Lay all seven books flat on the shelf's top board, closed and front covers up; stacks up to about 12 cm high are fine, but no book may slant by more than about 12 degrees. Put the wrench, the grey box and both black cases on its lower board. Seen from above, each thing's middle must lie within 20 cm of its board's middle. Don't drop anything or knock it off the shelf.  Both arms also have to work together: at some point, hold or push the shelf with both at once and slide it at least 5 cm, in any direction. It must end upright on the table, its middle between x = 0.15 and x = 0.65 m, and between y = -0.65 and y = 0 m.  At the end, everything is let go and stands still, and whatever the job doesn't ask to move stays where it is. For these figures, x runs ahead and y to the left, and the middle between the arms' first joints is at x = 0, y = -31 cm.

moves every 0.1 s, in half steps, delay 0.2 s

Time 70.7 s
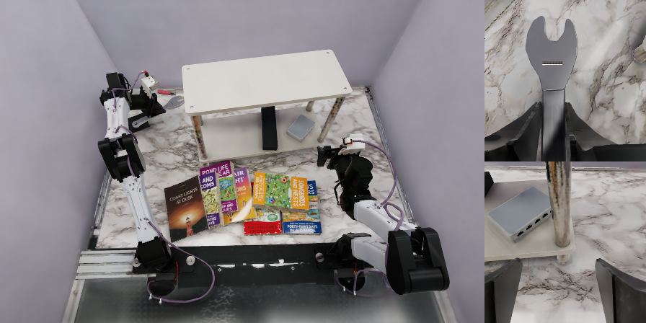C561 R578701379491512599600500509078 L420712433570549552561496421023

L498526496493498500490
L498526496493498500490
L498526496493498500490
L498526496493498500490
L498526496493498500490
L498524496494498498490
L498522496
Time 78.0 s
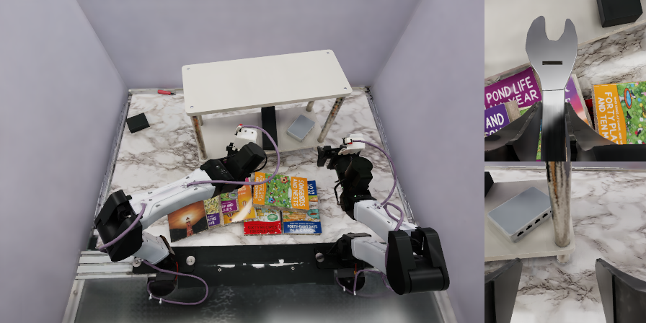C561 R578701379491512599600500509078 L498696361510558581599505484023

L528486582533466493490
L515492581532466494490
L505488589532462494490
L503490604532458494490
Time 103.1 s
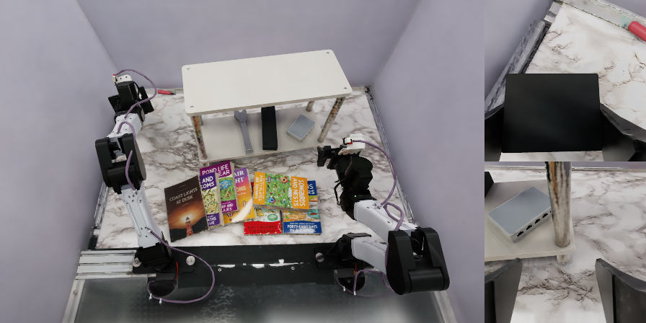C561 R578701379491512599600500509078 L389715431460552576589501546083

L536404447508488498490
L534402443510488499490
L540420426504486498490
L533438438501488498490
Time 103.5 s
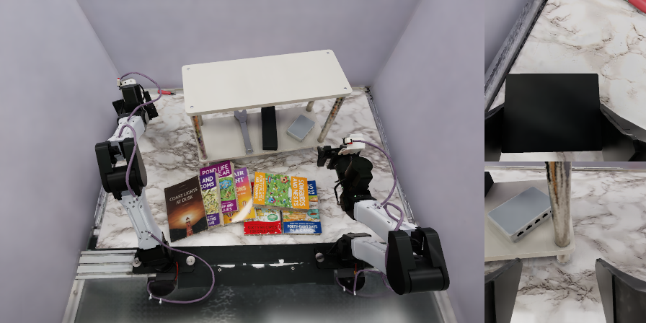C561 R578701379491512599600500509078 L395711422460556572588502547083

L535444437501488498490
L537450434502488497490
L543454418499488497490
L536454433502488497490
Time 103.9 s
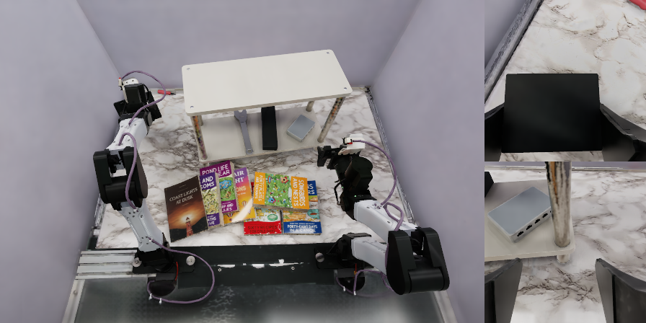C561 R578701379491512599600500509078 L401705414458557571587503549083

L536448435504490498490
L539454432504490498490
L544464416499490497490
L537468431499490497490
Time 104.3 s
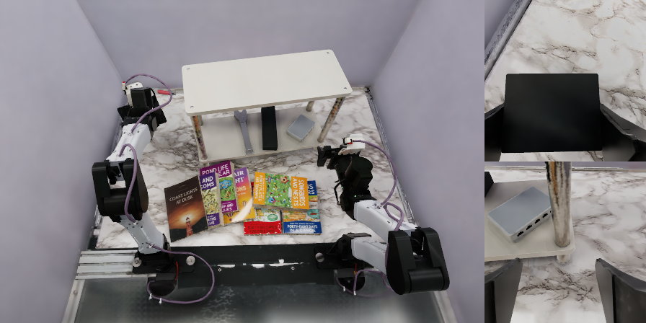C561 R578701379491512599600500509078 L408701405458559569586502551083

L536466433501492498490
L533470429501490498490
L543478414498492499490
L533478429498492499490
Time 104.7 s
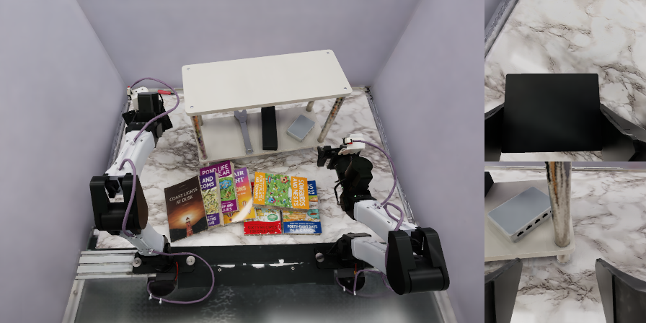C561 R578701379491512599600500509078 L415698396458561568586502551083

L533478429500492500490
L530484427500492500490
L539492413497494501490
L530490427498494499490
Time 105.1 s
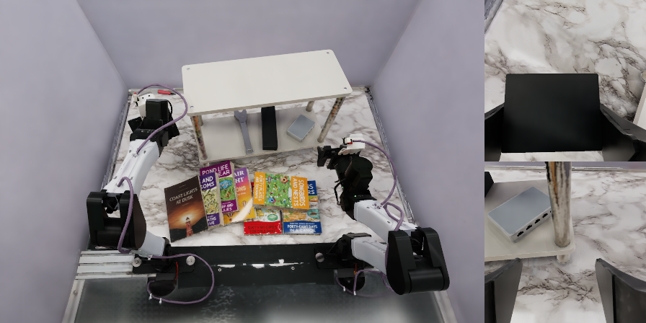C561 R578701379491512599600500509078 L423695386460562567587503549083

L531488429500494500490
L530492427500494500490
L536500414497496501490
L529498428
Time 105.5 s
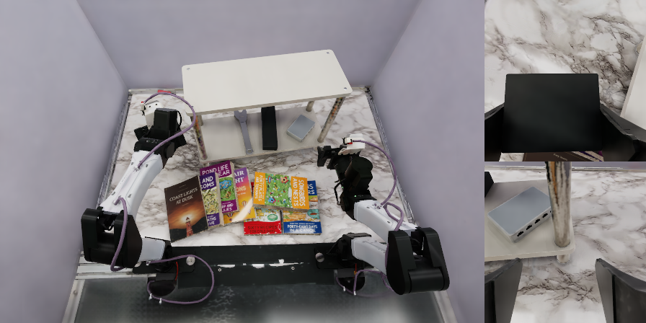C561 R578701379491512599600500509078 L430695376462563568588503547083

L528496430499496502490
L528500430501496503490
L535506418498498503490
L527502432
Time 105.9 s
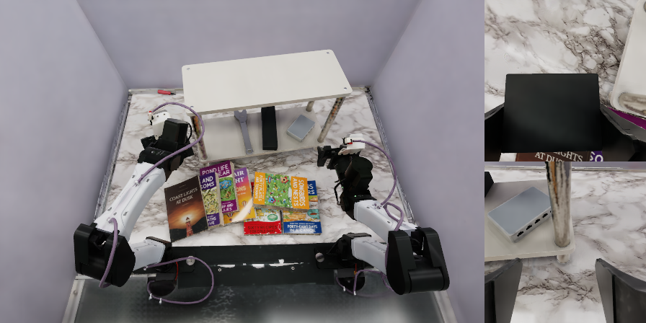C561 R578701379491512599600500509078 L438694367465564569590503544083

L529496443502496504490
L537496450505496508490
L552494448506498509490
L537494457505496508490
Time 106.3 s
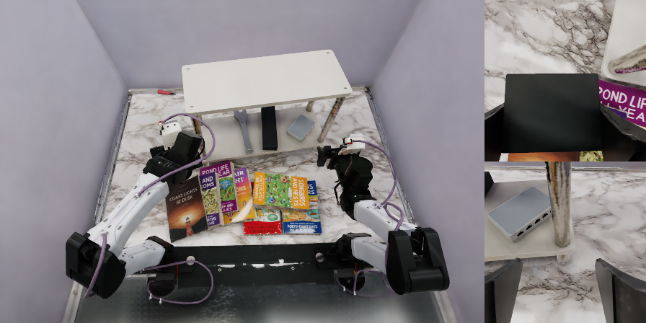C561 R578701379491512599600500509078 L447695358469564570592503538083

L533488478509490508490
L536482499513488509490
L559476512518490509490
L554470513520492506490
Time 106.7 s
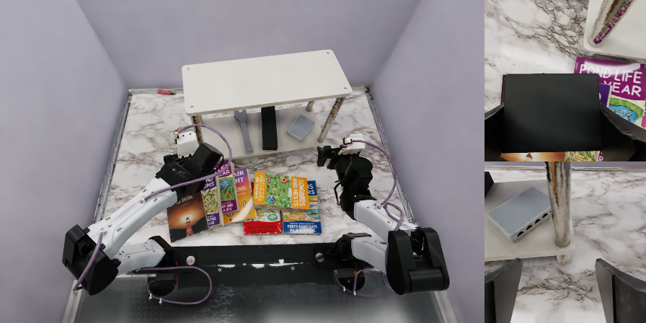C561 R578701379491512599600500509078 L457696352472563572594505533083

L550468522523488505490
L548470528525486506490
L562472537526486507490
L549476531523488505490
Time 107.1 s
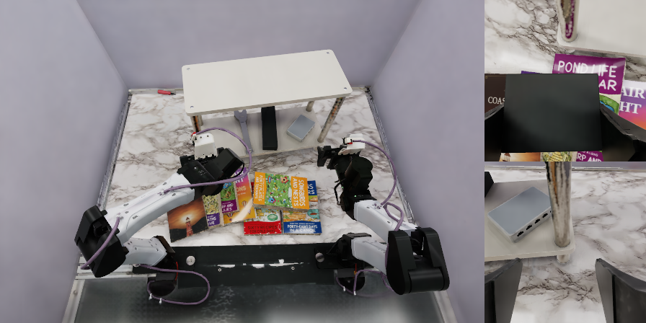C561 R578701379491512599600500509078 L468696353472560575595505531083

L550480534524488503490
L548480540527486503490
L566482549528488504490
L551482539527490503490
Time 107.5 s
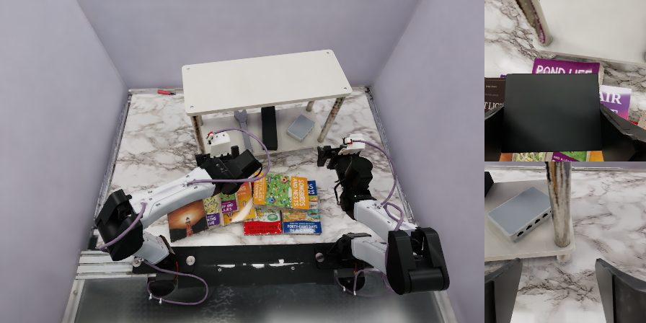C561 R578701379491512599600500509078 L478697357469555578594506533083

L545490545525490502490
L539494554528488501490
L537492554526488500490
L525502566523490501490
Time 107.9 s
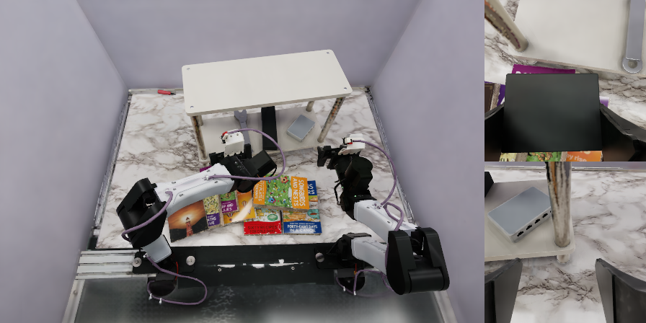C561 R578701379491512599600500509078 L487700362467550580594506535083

L505502574520490498490
L488500590518492497490
L467506600513492501490
L468506577510494504490
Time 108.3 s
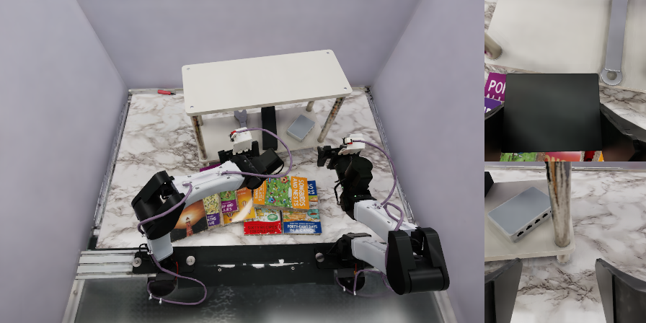C561 R578701379491512599600500509078 L493705369467546582593502536083

L469520563502498504490
L478528553
L482530543
L480536539493500503490
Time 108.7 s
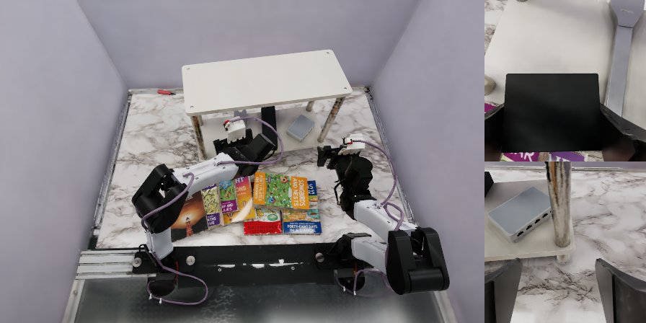C561 R578701379491512599600500509078 L488705381465543583592499539083

L482534531493500503490
L486532526493500500490
L487524520
L489520517
